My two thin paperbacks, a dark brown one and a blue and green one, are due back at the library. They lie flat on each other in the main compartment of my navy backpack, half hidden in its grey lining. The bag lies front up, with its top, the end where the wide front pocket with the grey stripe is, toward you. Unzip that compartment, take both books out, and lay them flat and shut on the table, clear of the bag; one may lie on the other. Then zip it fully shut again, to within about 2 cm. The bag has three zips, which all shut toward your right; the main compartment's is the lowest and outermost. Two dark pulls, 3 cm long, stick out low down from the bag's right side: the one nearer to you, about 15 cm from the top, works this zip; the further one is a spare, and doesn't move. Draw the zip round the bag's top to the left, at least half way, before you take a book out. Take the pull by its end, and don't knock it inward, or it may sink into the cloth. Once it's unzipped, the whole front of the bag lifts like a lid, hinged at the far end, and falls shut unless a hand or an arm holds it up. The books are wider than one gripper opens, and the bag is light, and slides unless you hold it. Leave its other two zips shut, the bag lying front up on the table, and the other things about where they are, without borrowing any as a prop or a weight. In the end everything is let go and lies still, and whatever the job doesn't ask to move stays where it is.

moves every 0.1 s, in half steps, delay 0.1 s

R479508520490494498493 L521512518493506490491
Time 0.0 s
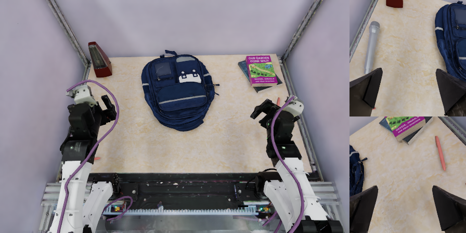C561 R591694362528535590586532461090 L420674356485539591596486522089

R458516540479486495493 L542524537486512482491
R453514547478484496495 L548526545484514479493
R445506558477482494492 L557520554483516473489
R449500558478484493493 L564506557488516468489
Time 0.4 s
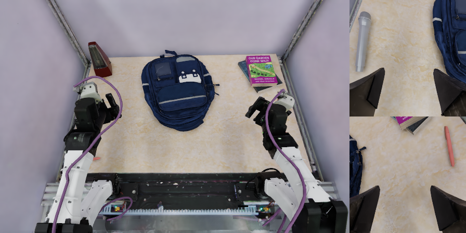C561 R585700367521546586589527463083 L424681361491550586597484520080

R453484556485486492494 L559492553493514470492
R450492560482484491493 L564496557492516468489
R449502558477484490493 L567500560491518466490
R455502553479484491495 L563496555495516469492
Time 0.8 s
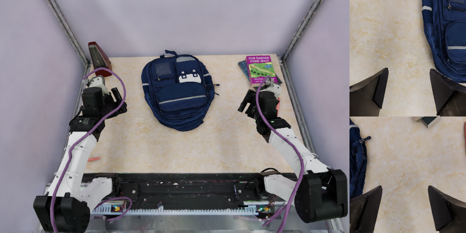C561 R577702376515556582592522469073 L432687368503560580595474516065

R449506554477482490492 L567498560494518467489
R445508551475480491493 L571496562493518465489
R446506548476480492494 L565490561495516469492
R441510551473478492493 L569496563491516466489
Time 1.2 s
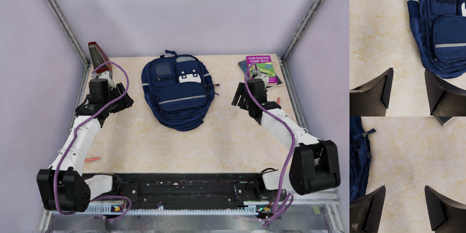C561 R569705385511566575595515474064 L440692375517567573592463513052

R439514548470476491493 L573498561490518464489
R443510543473478492495 L566494558492516468492
R439514543471476492492 L567500560491518466489
R440518540469476492493 L571500558490520464489
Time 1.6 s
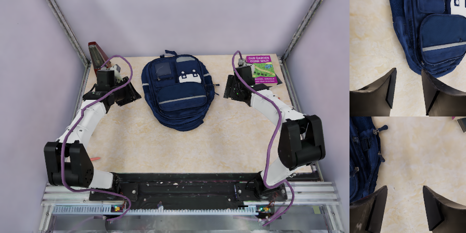C561 R560707394506575566598509481057 L448696383530570565587452511040

R445514538471478492494 L565494556491518466492
R441518538469476492493 L571498558489518465489
R440522531466474491493 L574500556488520464490
R446516530469476492495 L569498550490518467492
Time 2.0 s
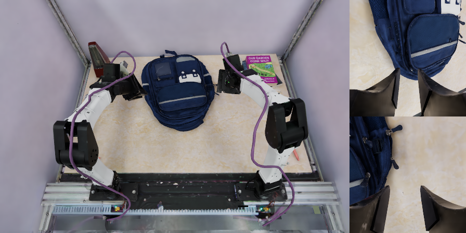C561 R552710403502583556599505489048 L456700392544570556581442510026

R463512510477482494500 L569504550487520466488
R485508485483488493500 L565504543485518467489
R497500477488492495500 L564498545485518467492
R496492488495494496500 L549494524489514474500
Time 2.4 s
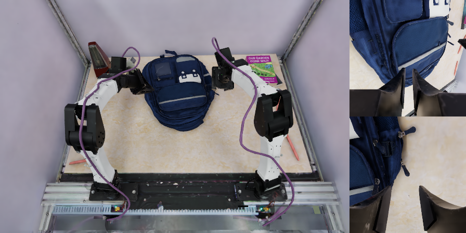C561 R547714407500588548600502496045 L465704401557568547573432509011

R493490495 L543494514488514477490
R493488499 L538492507489512479490
R493488499 L537492515490512480494
R494492501 L533496512488510481500
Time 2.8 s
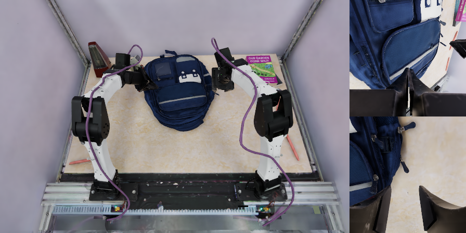C561 R547713406500589546600501497045 L470705405564564541568427508000

L530498505489510483500
L526494502490508485500
L524492503491508487500
L525492505491508487500
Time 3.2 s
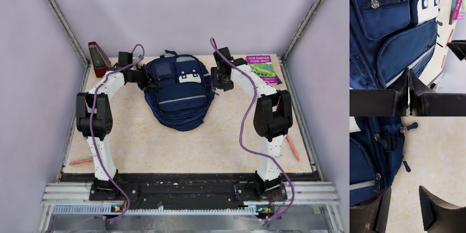C561 R546713406500589546600501498045 L473707407568563537564424509000

L525492505491508487500
L520492499492508489500
L515492494493506490500
L511488492495506491500
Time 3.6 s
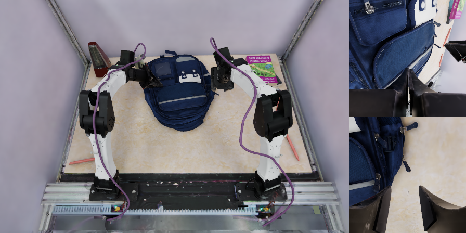C561 R546713406500589546600501498045 L475708409571562535563423510000

L510488493495504491500
L510488493496504493500
L510488493496504493500
L508490494497504495500
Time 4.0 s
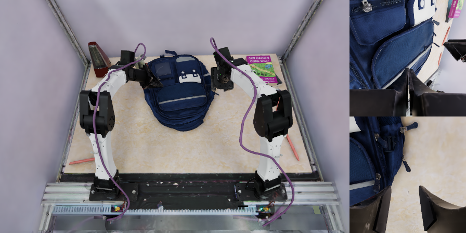C561 R546713406500589546600501498045 L476707409572561534562422510000

L505492497
L504498498
hold
hold
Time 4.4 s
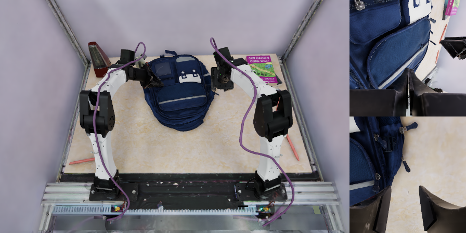C561 R546713406500589546600501498045 L476706408574560532560421510000

hold
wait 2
R496524505492500502500 L506530499
R490550507483500502500 L510560497500498500500
R489554506482498500500 L512564496
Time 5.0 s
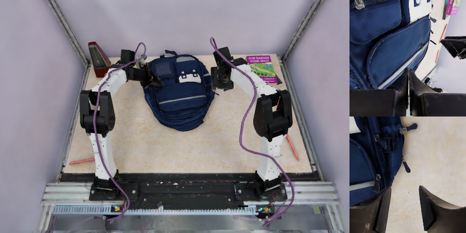C561 R546713407500589546600501498045 L477707408574560532560420510000

R493568495478498500500 L508576498
R494566485479498502500 L504570507504496500500
R494554489486500503500 L500564513509496500500
R496552493490500503500 L499568512509496500500
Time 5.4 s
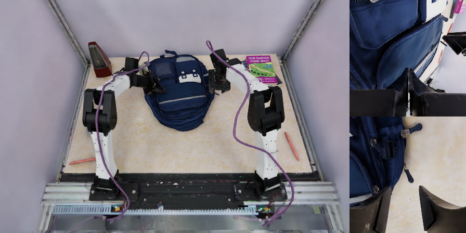C561 R544722408501592540600499499045 L479717406574560529559420513000

R498538492493500504500 L498550513508498503500
R497538495496500505500 L492566506504496507500
R498544492496500505500 L490578503500494509500
R499550489493500504500 L487588500498494513500
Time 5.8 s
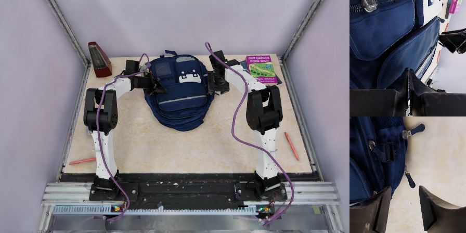C561 R544724409501592540600499499045 L480718408578554531555417508000

R502546486493500504500 L485588497494492514500
R500538487493500504500 L481596494493492517500
R502530486493500504500 L478598493492492520500
R502524487493500504500 L477602491491492521500
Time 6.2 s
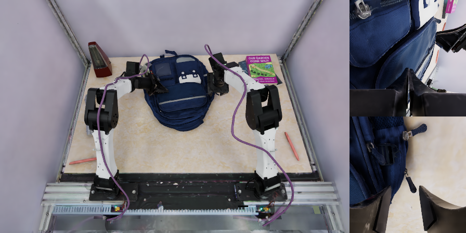C561 R544727409501592540600500499045 L481719408580551532552415505000

R502524486493500504500 L477606491491490521500
R502524486493500504500 L477606490491490521500
R502522486492500502500 L477606490491490521500
R501518488494500501500 L477602490489490522500
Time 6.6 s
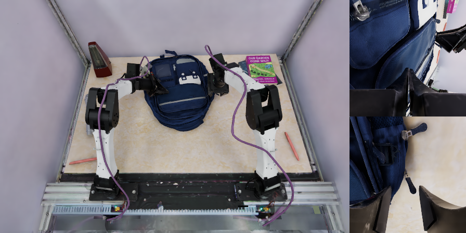C561 R544728409500592539600500499045 L482721409580550532552414504000

R496510493 L476598488489490522500
R496508493 L474598489488490524500
R497508495 L473600487488488524500
R497508495 L473598487486488525500
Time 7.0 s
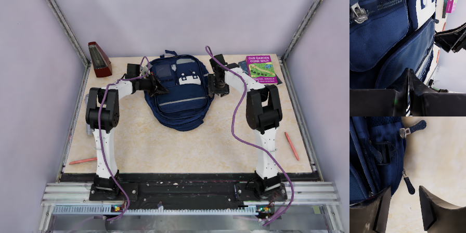C561 R545729408500593538600500499045 L482722409581549532550414503000

R497508495 L473598487486488525500
R497506495 L473598487486488525500
R495506496 L473598487486488525500
R495504496 L473598487486488525500
R495504496 L473598487486488525500
R495502496 L473598487486488525500
R495502496 L473598487486488525500
R495502496 L473598487486488525500
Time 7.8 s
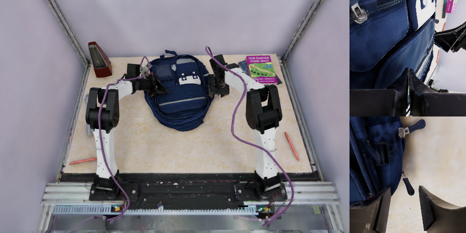C561 R545730408501593537600500498045 L482722409581549532550414503000

R496502497 L473598487486488525500
R496502497 L473598487486488525500
R496502497 L473598487486488525500
R496502497499500503460 L473598487486488525500
R496500497499500503460 L473598487486488525500
R500498500500500500466 L473598487486488525500
R515488508504502495488 L473598487486488525500
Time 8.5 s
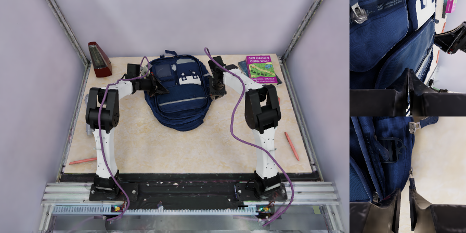C561 R542732407497594535600503500012 L482722409581549532550414503000

R522488507503502494490 L473598487486488525500
R522488507503502494490 L473598487486488525500
R519490506503502494490 L473598487486488525500
R516490505503502494490 L473598487486488525500
R516490505503502494490 L473598487486488525500
R516490505503502494490 L473598487486488525500
R514490506502502495490 L473598487486488525500
R514490506502502495490 L473598487486488525500
R513490504 L473598487486488525500
R513490504 L473598487486488525500
R513490504 L473598487486488525500
R513490504 L473598487486488525500
R512492505 L471598488486488525500
R509492504 L470600486486488525500
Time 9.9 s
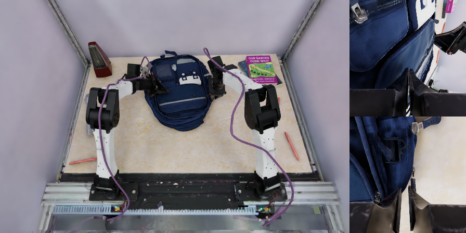C561 R542732406498594535600502500010 L483722409581548532550414503000

R507492505 L468600485486488525500
R504492507 L469600484484488526500
R502494508 L468600483483488524500
R500494509 L467600484483488524500
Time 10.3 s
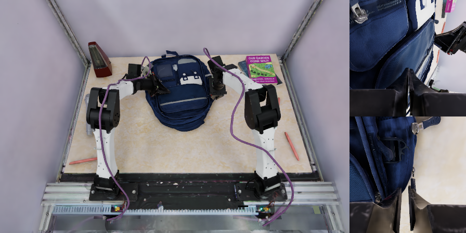C561 R543732406500594535600500500010 L483722409582548532550414502000

R500494509 L467600484483488524500
R499494507 L467598484483488524500
R497494508 L467600484483488524500
R497494508 L465600484483488524500
R499496507504484503490 L467600484483488524500
R501498506504468503490 L467600484483488524500
R502500504504454503490 L465600484484488526500
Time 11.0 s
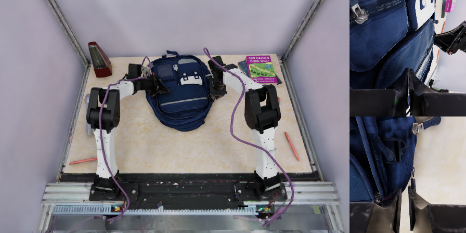C561 R543732406499594534600500502010 L484722409582548532550413501000

R504502503505446504490 L465600484482488525500
R503506501505442506490 L464600483482488525500
R500506500504438507490 L464600483482488525500
R499508498504438507490 L464600483482488525500
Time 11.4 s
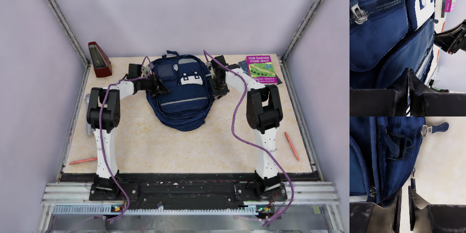C561 R545731406492594533597499524010 L484722409582547532550413501000

R496510497502436508490 L464600483482488525500
R495512494502436508490 L464600483482488525500
R494514492502436508490 L462598484482486525500
R492516489500436509490 L462600484482486525500
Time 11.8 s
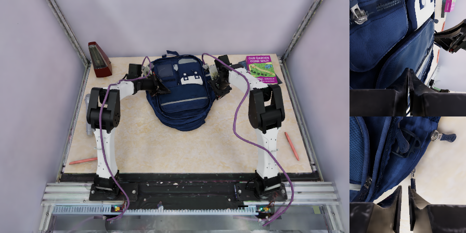C561 R546732406484594530587499549010 L484722409582547532550413501000

R491518487500434509490 L461600482482486525500
R488520477500434509490 L461600482482488525500
R484522465497436508490 L462600484482486525500
R477524451496444509490 L462600484482486525500
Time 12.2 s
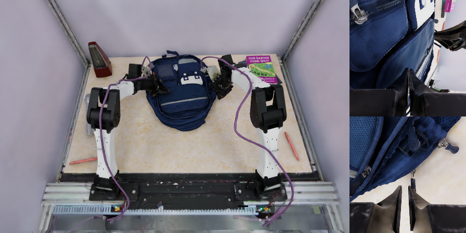C561 R547732407476593527571498571010 L484722409582547532550413501000

R471524436493454508490 L461600482482488525500
R462524423489470508490 L462600484482486525500
R456524412485484510490 L462600484482486525500
R444524410483494511490 L460600485483486527500
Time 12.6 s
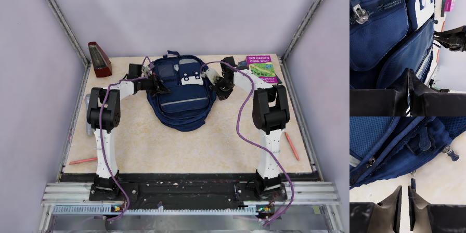C561 R548732405472592527559494581010 L484722409582547531550413500000

R434524408483498511490 L460600485483486527500
R431524407483500511490 L459600485483486527500
R427524407483498511490 L459600485483486527500
R426524406483498511490 L459600485483486527500
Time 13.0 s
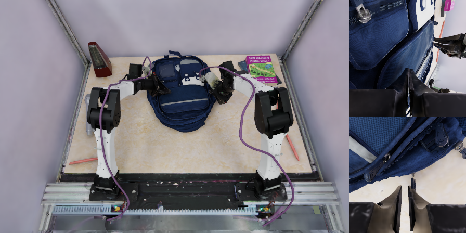C561 R546732398474592527561494579010 L485722409583547531549413501000

R424524406484496513490 L459600485483486527500
R423524405484498513490 L459600485483486527500
R422524403485498515490 L459600485483486527500
R421524406485500515490 L459600485483486527500
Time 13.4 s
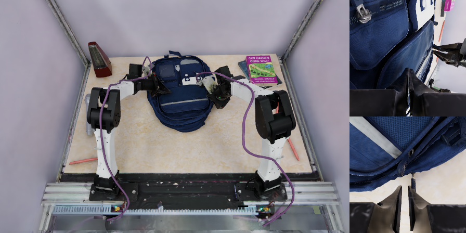C561 R543731392476593529564493577010 L485722409583547531549413501000

R423524409485502515490 L459600485483486527500
R427524416483502515490 L459600485483486527500
R430524422483502515490 L459600485483486527500
R433524427483500515490 L459600485483486527500
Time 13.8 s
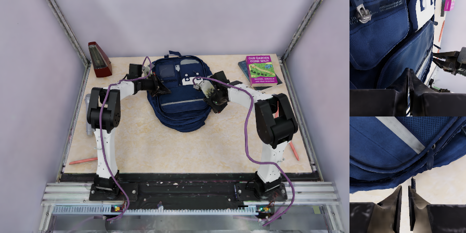C561 R539731386478593530568492573010 L485722409583547531549413501000

R433524429485498515490 L459600485483486527500
R433524429486498516490 L459600485483486527500
R432524430486496516490 L459600485483486527500
R432524430486496516490 L459600485483486527500
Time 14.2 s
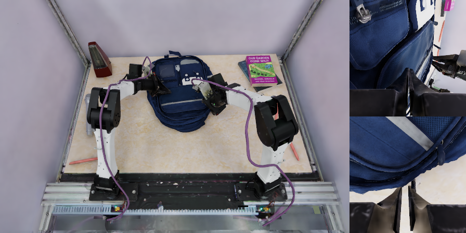C561 R538731384480593532572492569010 L485722409583547531549413501000

R437524436483494515490 L459600485483486527500
R440524441484490517490 L459600485483486527500
R442524445484488517490 L459600485483486527500
R442524445484486517490 L459600485483486527500
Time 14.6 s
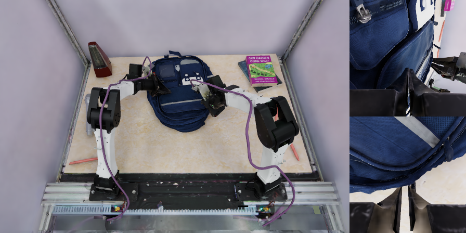C561 R537731382481593533575492566010 L485722409583547531549413501000

R442524445486486516490 L459600485483486527500
R442524445486486516490 L459600485483486527500
R446522449485486515490 L459600485483486527500
R454522459485488515490 L459600485483486527500
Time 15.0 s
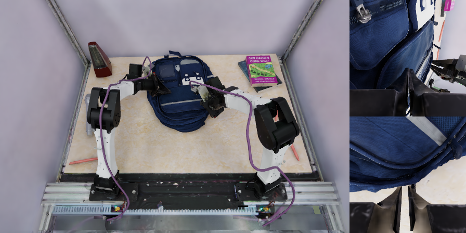C561 R535731380481593533575492566010 L485722409583547531549413501000

R462522470485490515490 L459600485483486527500
R465522476488490515490 L459600485483486527500
R465522476488490515490 L459600485483486527500
R455522458488502515490 L459600485483486527500
R449520441488512515490 L459600485483486527500
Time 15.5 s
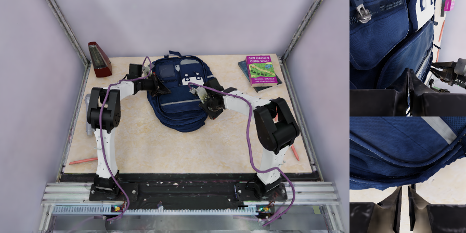C561 R534732378481593532574493566010 L485722409583547531549413501000

R434520430488524515490 L459598485483486527500
R425520429490532514491 L459600485483486527500
R419520436490542514491 L459600485483486527500
R418520441490550514491 L459600485483486527500
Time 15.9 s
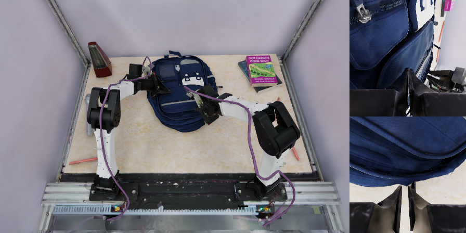C561 R528732371483592534581493558010 L485722409582547531549413501000

R413520450491552514491 L459598485483486527500
R413518458491554514491 L459600485483486527500
R414518466490556512491 L459600485483486527500
R417518471490556512491 L459600485483486527500
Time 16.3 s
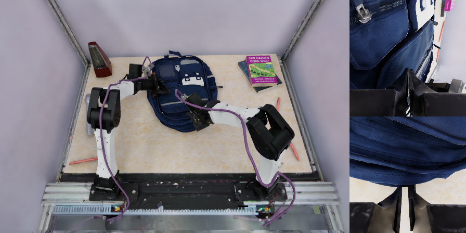C561 R518732364489592538592495539010 L485722409582547531549413500000

R421518478490560512491 L459600485483486527500
R426516480492562511491 L459600485483486527500
R429516485491564509491 L459600485483486527500
R430516487491564509491 L459600485483486527500
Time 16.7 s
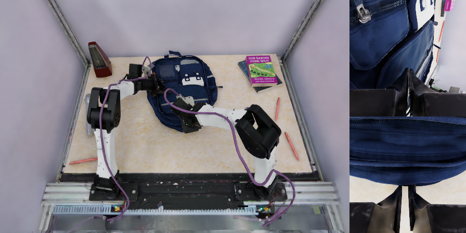C561 R508732361497591541599496515010 L485722409582547531549413500000

R430516491491566509491 L459600485483486527500
R428518492491566509491 L459600485483486527500
R430518496493564508491 L459600485483486527500
R436518499492558506491 L459598485483486527500
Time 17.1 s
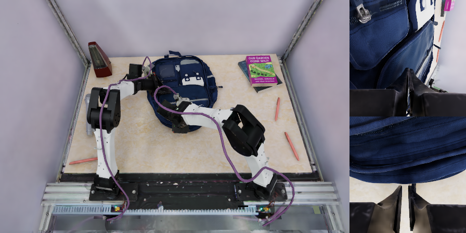C561 R498732359507591540599498487010 L485722409582547531549413500000

R451518501494548505491 L459598485483486527500
R461518502494540505491 L459600485483486527500
R469518505493532504491 L459600485483486527500
R471518506493526504491 L459600485483486527500
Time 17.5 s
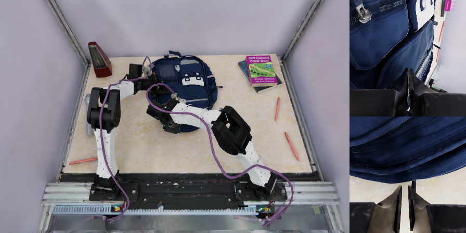C561 R491732360514592538594499467009 L485722409583547531549413500000

R473518505493520504491 L459600485483486527500
R478520505495518503491 L459600485483486527500
R476520506495516503491 L459600485483486527500
R474520507495516503491 L459598485483486527500
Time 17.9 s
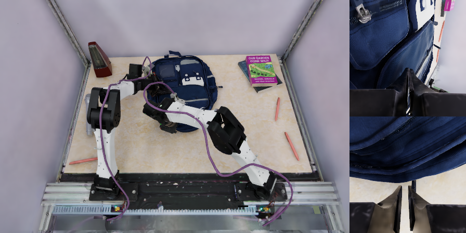C561 R488732360517592536591500459009 L485722409583547531549413500000

R479520507495514503491 L459600485483486527500
R487520505495510503491 L459598485483486527500
R491520505495508503491 L459600485483486527500
R493520504496506502491 L459598485483486527500
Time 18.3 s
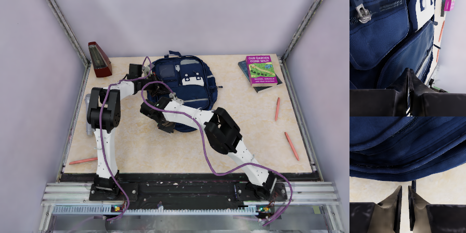C561 R486732360518592535589500455009 L485722409583547531549413500000

R493520504496504502491 L459600485483486527500
R493520504495504503491 L459600485483486527500
R495520503 L459600485483486527500
R495518503 L459600485483486527500
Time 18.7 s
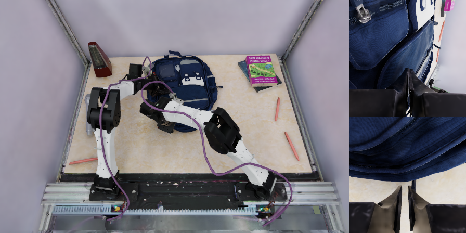C561 R486732360518592535589500454009 L485722409583547531549413500000

R496518502 L459600485483486527500
R496518502 L459600485483486527500
R498518501 L459600485483486527500
R498518501 L459600485483486527500
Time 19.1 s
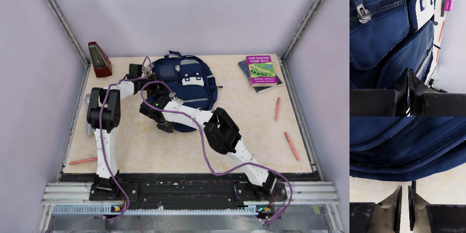C561 R486732361518592535589500454009 L485722409583547531549413500000

R498518501498502501491 L455570478483486527514
R500514500500500500491 L452540473483486527512
R502514499 L450522470483486527512
R502514499 L444502466483486527514
R502514499 L445476463486488525513
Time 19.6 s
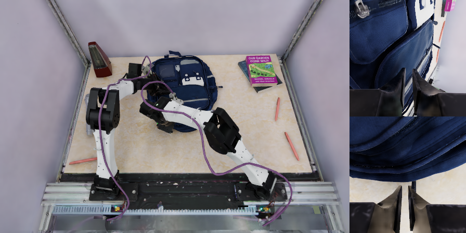C561 R486733361518592535589500454009 L484720408581550531551414503012

R502512499 L448464466491490521510
R502510499 L439460464494482510516
R502504499 L432450465497476499515
R502506499 L418454464501466488525
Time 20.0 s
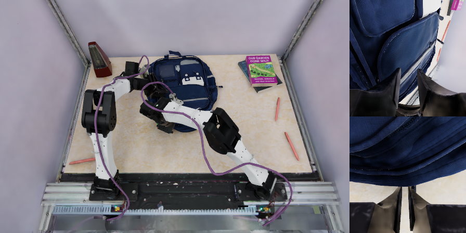C561 R485734360518592535589500454009 L479718402577557530556418513032

R502506499 L412454474506458481515
R502504499 L413456480509456475525
R502504499 L417456484510456472516
R502504499 L436468495514462475518
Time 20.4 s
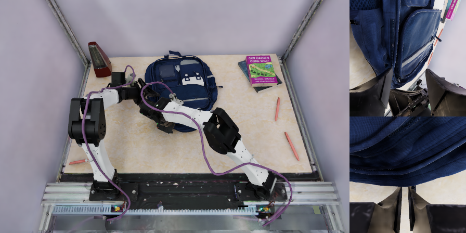C561 R485734360518592535589500454009 L466717394574554540546416528060

R502504499 L454482502517470480508
R502504499 L476500510519482488505
R502504499 L490508514519490493500
R503504501 L496510518519494497500
